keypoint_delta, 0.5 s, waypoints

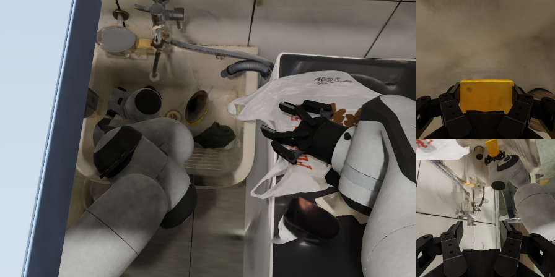R 139 848 334, -69 47 55, -62 0 -78, 54. L -257 1371 546, -31 92 23, 36 -11 93, 66. Camera 1405, 0 94 33, 100 0 0

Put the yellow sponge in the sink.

R500500500484500479516500520 L501496500506498517494502481
